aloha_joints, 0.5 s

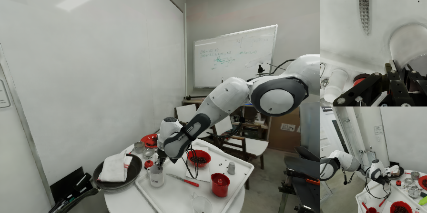R joints 4 74 -4 -66 6 155 -3, 789 22 87, 27 0 -96, -3 100 -1, 7. Camera 392 565 649, 54 -80 -25, -84 -55 -6
[0.075, 1.289, -0.065, -1.158, 0.103, 2.707, -0.047, 0.08]

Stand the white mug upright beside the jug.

[0.079, 1.189, -0.066, -1.249, 0.100, 2.698, -0.047, 0.00]
